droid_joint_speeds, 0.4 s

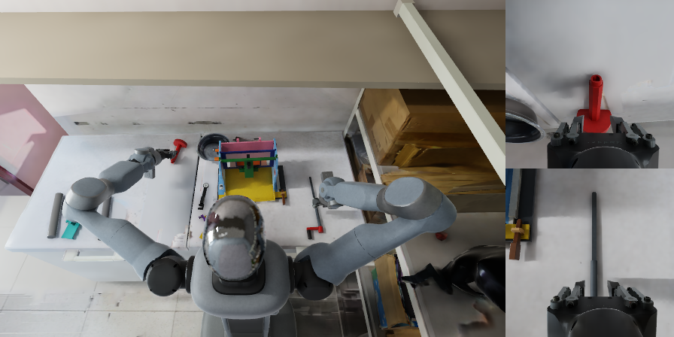R joints -78 -51 21 128 146 -22 19, 363 -337 71, 24 -4 -97, 5 -100 6, 36. L joints 126 36 -61 -77 66 -8 -3, 700 404 56, 73 -16 -66, 21 98 -1, 43. Camera -174 -43 1177, 56 1 -83, 1 -100 -1

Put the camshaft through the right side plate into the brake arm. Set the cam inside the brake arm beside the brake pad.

[-0.34, 0.06, 0.09, -0.08, -0.08, 0.20, 0.03, 0.65, 0.25, 0.19, -0.07, 0.25, -0.10, 0.08, -0.06, 0.58]
